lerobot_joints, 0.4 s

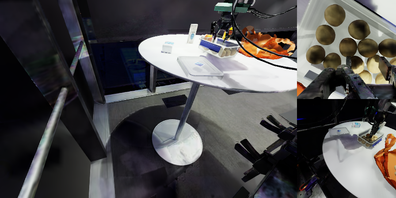R joints -12 44 -9 -75 9 116 49, 699 -236 59, 0 0 -100, 95 32 0, 50. Camera 300 522 226, 63 -44 -64, -54 -84 4
{"j1.pos": -12.0, "j2.pos": 43.6, "j3.pos": -9.4, "j4.pos": -75.5, "j5.pos": 8.8, "j6.pos": 116.3, "j7.pos": 49.5, "grip.pos": 57}

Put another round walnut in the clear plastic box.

{"j1.pos": -11.3, "j2.pos": 37.8, "j3.pos": -12.1, "j4.pos": -70.4, "j5.pos": 8.1, "j6.pos": 106.2, "j7.pos": 55.7, "grip.pos": 57}
